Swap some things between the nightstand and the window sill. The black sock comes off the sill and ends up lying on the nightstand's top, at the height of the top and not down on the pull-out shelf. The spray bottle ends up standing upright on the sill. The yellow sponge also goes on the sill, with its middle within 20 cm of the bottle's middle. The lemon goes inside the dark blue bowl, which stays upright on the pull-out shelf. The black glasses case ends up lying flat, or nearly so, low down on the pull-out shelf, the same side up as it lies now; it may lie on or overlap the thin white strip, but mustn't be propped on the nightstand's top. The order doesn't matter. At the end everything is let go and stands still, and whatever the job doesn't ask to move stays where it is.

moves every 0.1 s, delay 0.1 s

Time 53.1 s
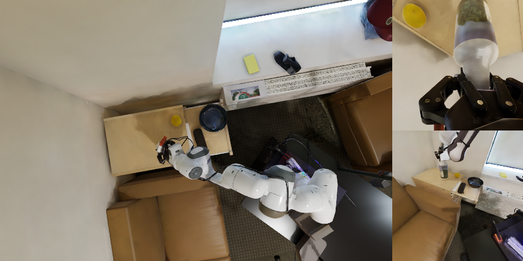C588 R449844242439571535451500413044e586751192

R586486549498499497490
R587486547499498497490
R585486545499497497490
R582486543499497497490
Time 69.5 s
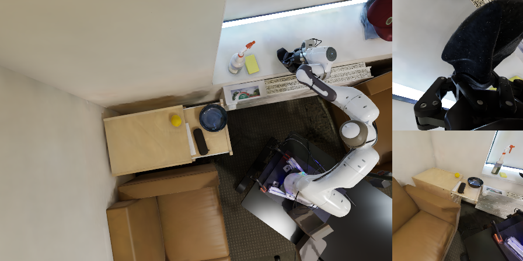C588 R640874376467590529434500425063e684774250

R499502502
R498501502
R498500502
R498499501
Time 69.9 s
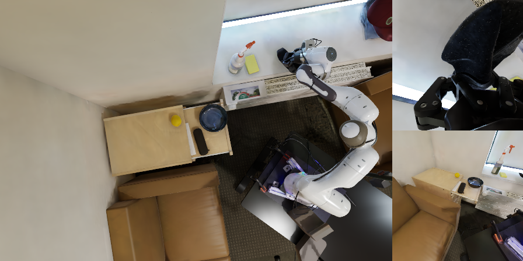C588 R640875377467590529434500425063e684775250

hold
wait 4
R497492497
R493484494
R479479484
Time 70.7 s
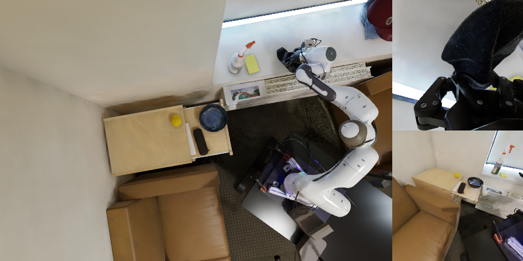C588 R638874377466589530434500425063e683774250

R468476473
R454479457
R444484445498502498490
R439490436497502497490
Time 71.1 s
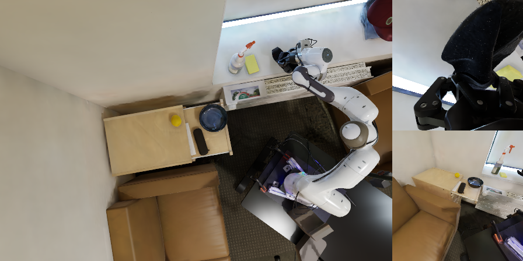C588 R624868373463588531435500424063e681769249

R439495431497502496490
R442499430497502495490
R446501431498503494490
R448500433499503494490
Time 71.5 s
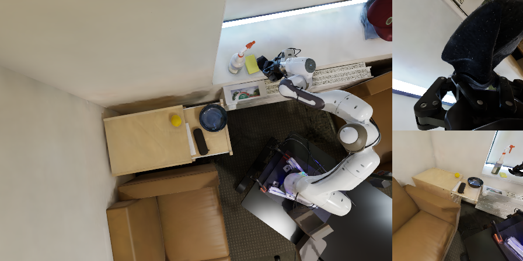C588 R603868359461588529436497423063e674760248

R448499435499503494490
R448498436500503494490
R448498437500503494490
R448497438500503495490
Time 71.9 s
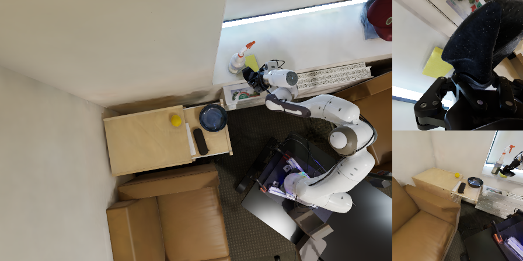C588 R581869342462588528436497423063e661752246

R448497439500503495490
R449497441501503495490
R449497442501503495490
R448497443501503496490
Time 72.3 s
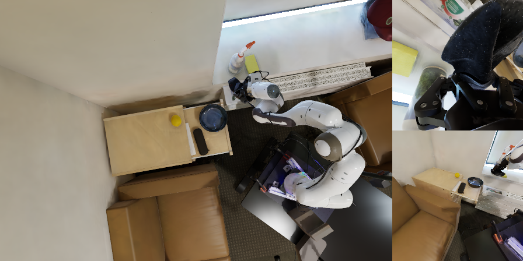C588 R559870326463589527435497424063e644747242

R447496443501503497490
R447497444501502497490
R447497445501502497490
R447498446501502497490
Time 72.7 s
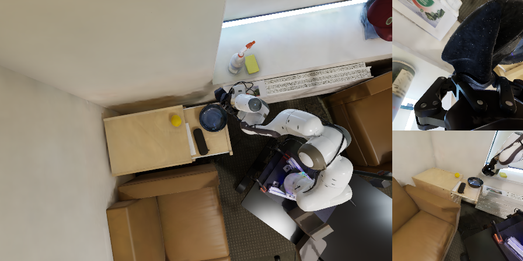C588 R535871308464589527435498424062e625744234

R445498448501503498490
R443499451501503498490
R442500453501503498490
R442502454501503497490
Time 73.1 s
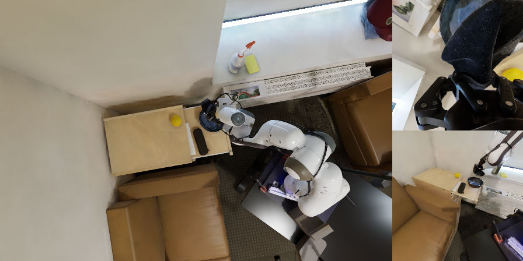C588 R517870293464589528436498424062e612744226

R441505456501503497490
R439508457501503497490
R438511458500503497490
R437512459500503497490
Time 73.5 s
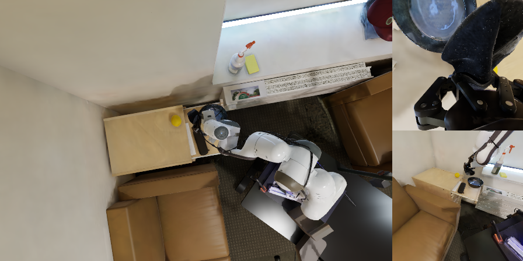C588 R494869274464589528436499423062e599747216

R436512461500504498490
R435515462501504498490
R434517462501504498490
R434527463501504498490
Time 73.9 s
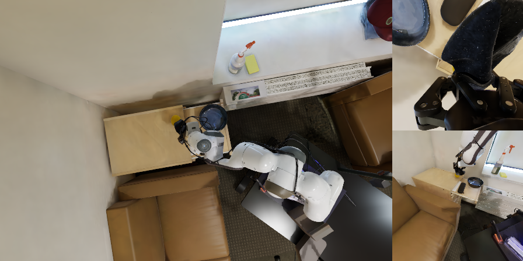C588 R476870260465589528436498423062e591753210

R435535464501504498490
R445549474501504498490
R455561483501504498490
R471563496501504499490
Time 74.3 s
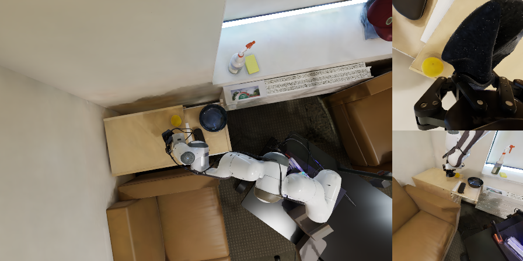C588 R458877246465590527436499423062e581766204

R483561506502504499490
R492548512502504499490
R496535513502504500490
R497520512501504500490
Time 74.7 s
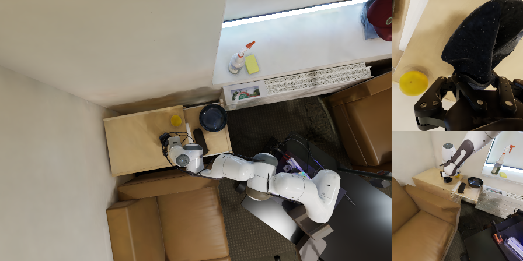C588 R452893243466590527436499423062e575783202

R499510510501504500490
R500505508501504500490
R502504508501504499490
R504505507501504499490
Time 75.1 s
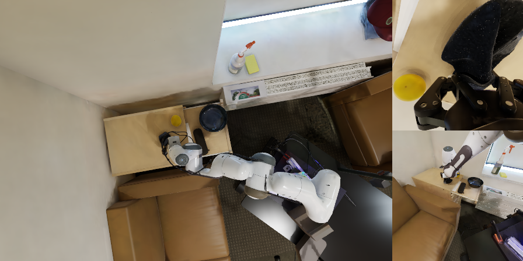C588 R451896244465590528436499423062e575787202

R505506507501504498490
R505506506501503498490
R504504504
R502502502
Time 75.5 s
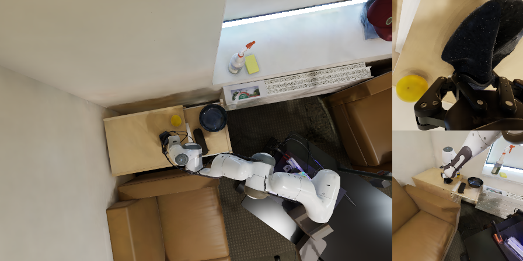C588 R451897246467590529434500425062e575788202

hold
hold
hold
hold
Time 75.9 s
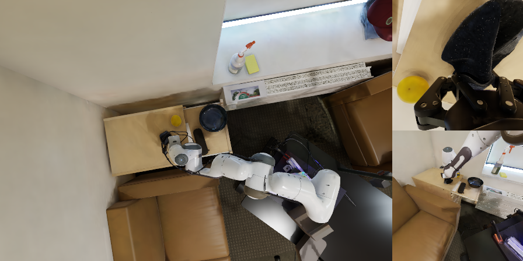C588 R452897246467590530433500425062e575789202

hold
R501500500500500500527
R501500500500500500527
R501500500500500500527
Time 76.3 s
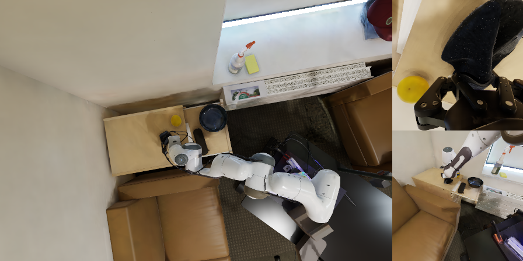C588 R452897246467590530433500425066e575789202

R501500500500500500520
R501500500500500500512
hold
hold
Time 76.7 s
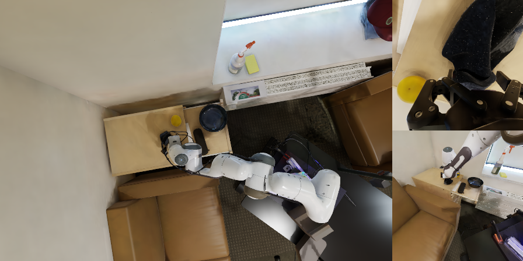C588 R452897246467590530433500425089e575788202

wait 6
R502491499
R504483497
R507467495
R510453493
R521445506500498500500
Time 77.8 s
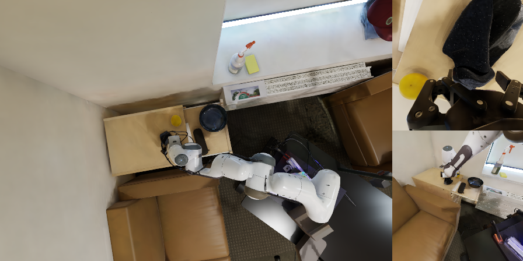C588 R451894246467590530433500426089e575785202

R532442519500496499500
R545454539501492499500
R552466555501489499500
R552480557501487500500
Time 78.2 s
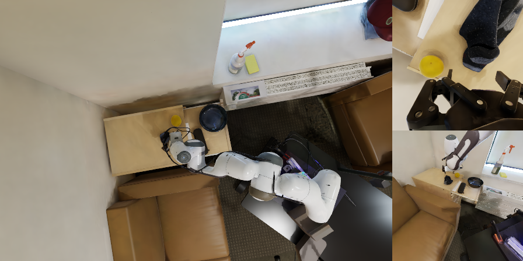C588 R457879254466589531435502424089e579772205

R547489551500486500500
R537494537500488500500
R527495525499490500500
R514493509499492501500
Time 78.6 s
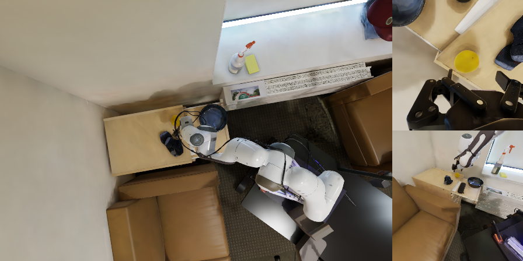C588 R472877275464588530441504419089e587765215

R505492498499494501500
R500491492499495501500
R499491490499495501500
R499492492499496501500
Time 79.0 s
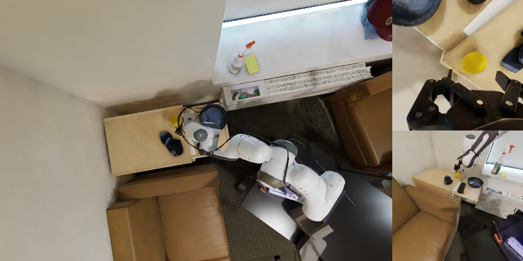C588 R473877276463588529443503418089e588764218

R500492494500496501500
R501493496500497500500
R502495498
R502497499
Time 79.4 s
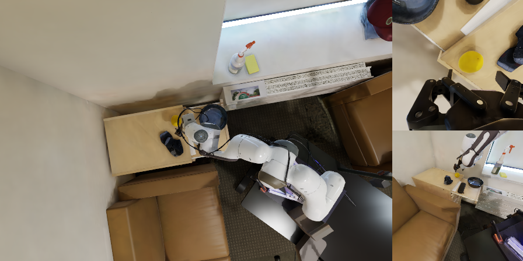C588 R473875275462588528446503416089e589763218

hold
hold
R499502500
R498502500
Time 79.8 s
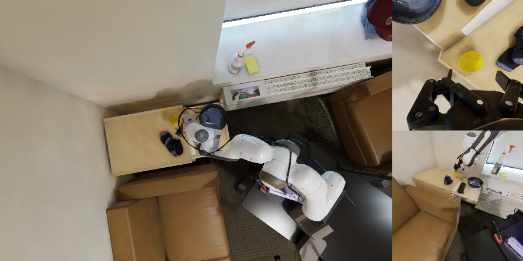C588 R473875275462588527446503416089e590762218

R498501500
R498501501
R498501501
R498501501
R498501501
R498501501
R498501501
R498501501
R498501501
R498501501
R498501501
R498501501
R499501500
R499502500
R499502500
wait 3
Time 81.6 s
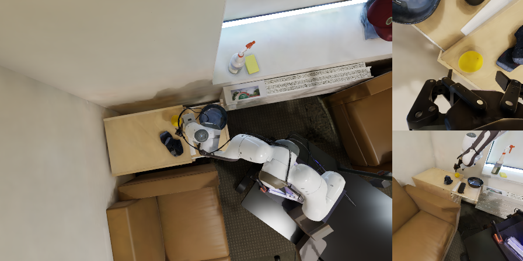C588 R473875275462588527446503416089e589763218

hold
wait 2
R496510503
R490520506
R483533509
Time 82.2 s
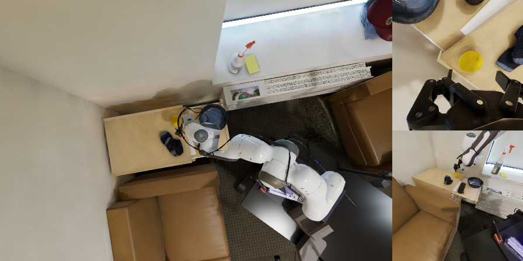C588 R473876275462589527446503416089e589764218

R477542512
R475545514
R475544515
R477538515
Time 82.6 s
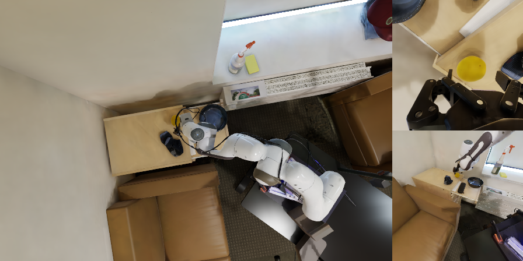C588 R469887277463589527446503416089e585775219

R479531514
R482522512
R485515510
R488508508
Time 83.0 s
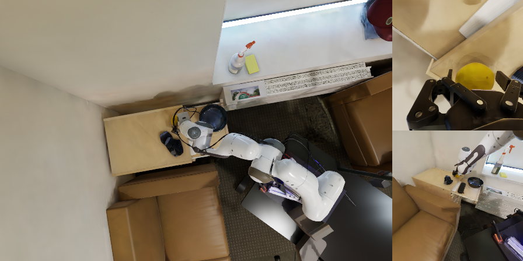C588 R464897280463589527446504416089e583789220

R491504506
R494500504
R497498502
R498497501
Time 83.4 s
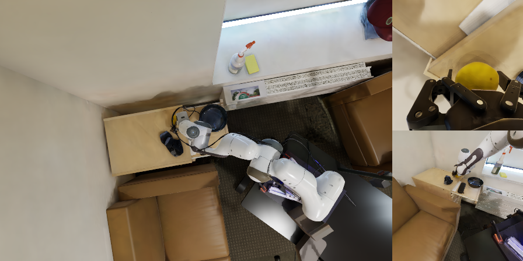C588 R463898281463588528446504416089e583793220

R499497500
R500497500499499501460
R500498499499499501460
R500498500499499501460
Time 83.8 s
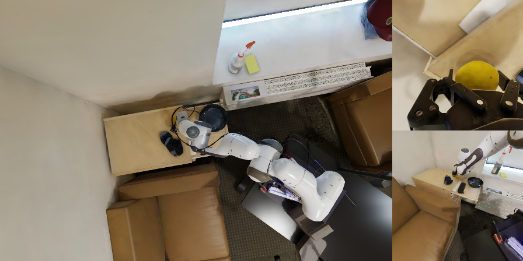C588 R463898281463588528446504416082e583793220

R500498500499499501460
R501499500499500501460
R501499500499500501460
R501499500499500501460
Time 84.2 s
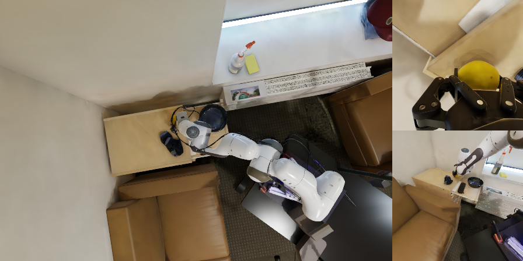C588 R462898281462588528446503416070e583793220

hold
hold
hold
hold
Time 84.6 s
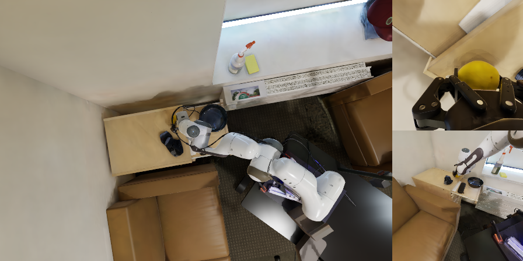C588 R462898281462588527446502416070e583793220

R500494500
R501488500
R501478500
R502468499
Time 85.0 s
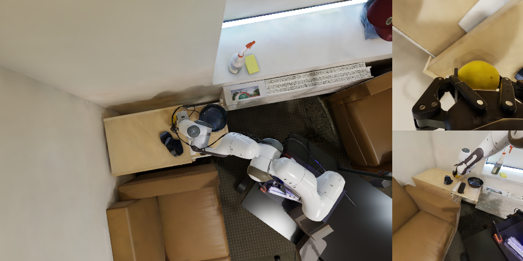C588 R462897281461588527446502416070e583791221

R503462499
R504460498
R506471498
R508483497499500497490
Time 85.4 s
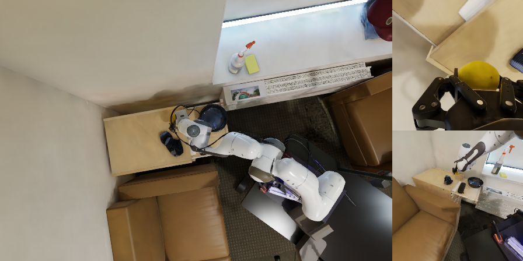C588 R460887282459587528447502416070e584786221

R509493497499500496490
R509498497499500497490
R507498498499501497490
R506497499
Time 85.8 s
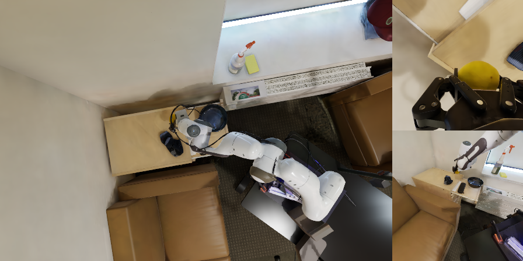C588 R461886281460587527447502415070e584783221

R505495499
R503495500
R502497500
hold
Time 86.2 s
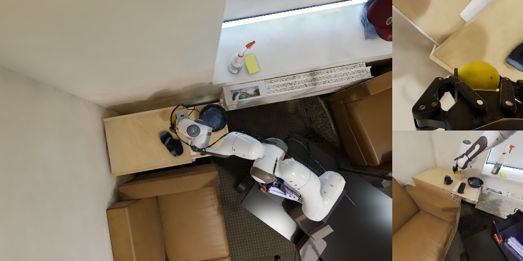C588 R462885281462588527446502416069e584782221

hold
R500502500
R499502501
hold
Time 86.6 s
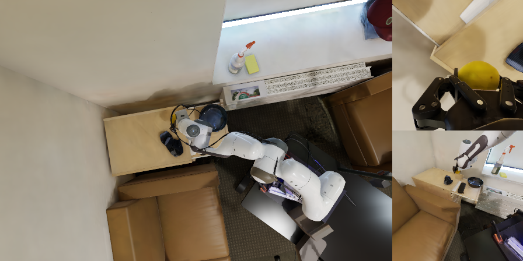C588 R463885281462589526446502416069e584781221

R498500501
R498500501
R498500501
R498500501
R498500501
R498500501
R498500501
R498500501
R498500501
R498500501
R498500501
R507500502
R516500502
R532498502499500498490
R546497501497500495490
R564492501495501492490
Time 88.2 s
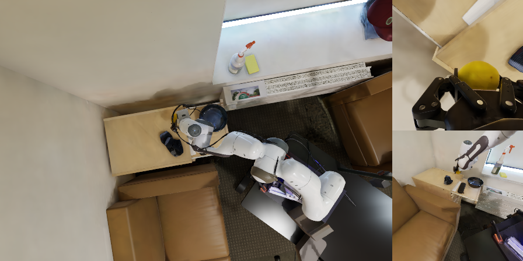C588 R467886282463589527445502416069e586778222

R576487499493501491490
R587485496492501489490
R593484491490500488490
R597488487489499487490
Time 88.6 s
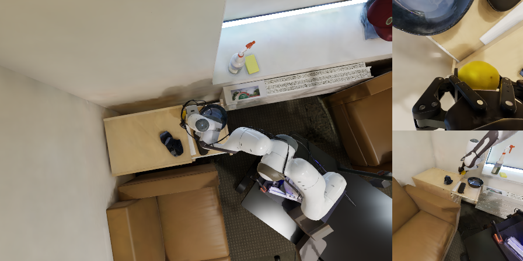C588 R486885287471593523441502419069e593767225

R598492484489498487490
R594503483489498487490
R590512483489498487490
R572526482491498490490
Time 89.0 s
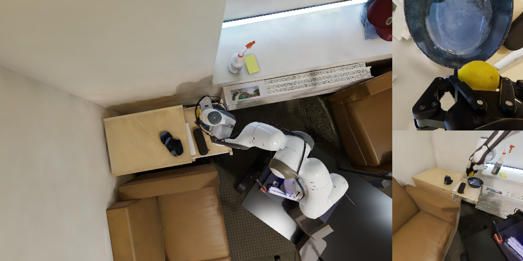C588 R509885288481597516439502420069e601757228

R555536483493497493490
R533538483495497496490
R516538487497496499490
R505531491498496500490
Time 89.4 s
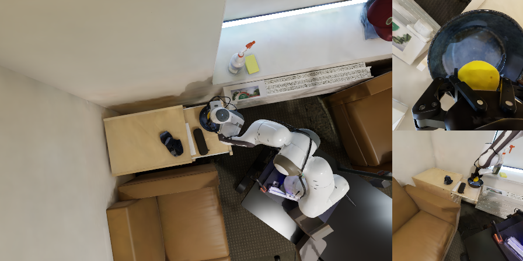C588 R526897285490599509438501421069e605756231

R500525495499496501490
R498515498500496501490
R496507501501496501490
R496502501501496501490
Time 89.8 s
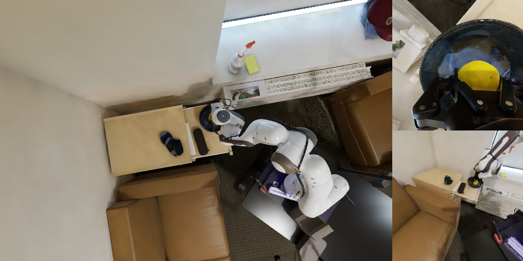C588 R527902283490599508439500421069e604759233

R496501501501496501490
R496501500501496501490
R497501500501496500490
R497502499501497500490
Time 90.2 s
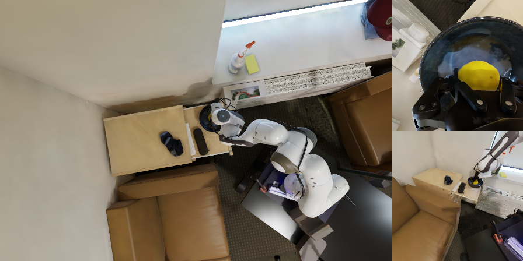C588 R526902284489599508439500420069e604759233

R498502499
R499502500
hold
hold
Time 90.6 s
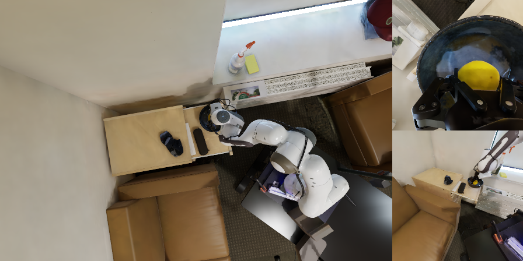C588 R526903283489599508441500419069e604760233

hold
hold
hold
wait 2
R500500499500500500520
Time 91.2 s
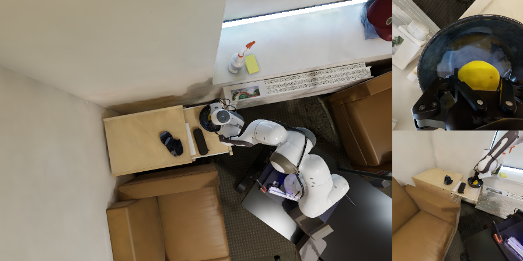C588 R526903284489599508441500419069e604760233

R500500500500500500520
R500500500500500500520
R500500500500500500514
R501500499500500500505
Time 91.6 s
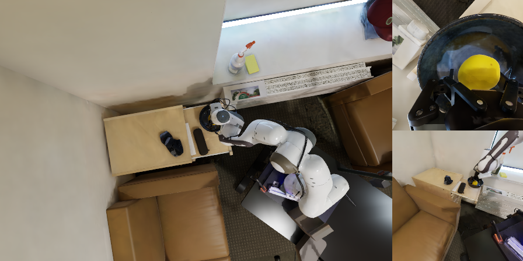C588 R525903284489599508441500419087e604760233

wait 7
R501493498
R502486498
R503473498
R504460497
